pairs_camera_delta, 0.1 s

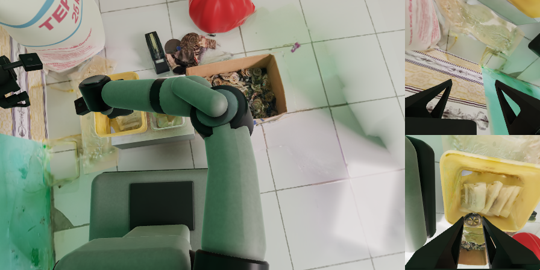R -243 -83 755, -6 21 98, -27 -94 18, 36. L -533 -126 708, -11 24 96, 53 83 -15, 89. Camera 985, 2 -18 -98

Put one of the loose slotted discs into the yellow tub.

R: position x=-2 y=+1 z=+2 rotation rx=+0.2 ry=-0.1 rz=+0.1 grip=-6 | L: rotation rx=-0.1 ry=+0.1 rz=+0.0 grip=+1
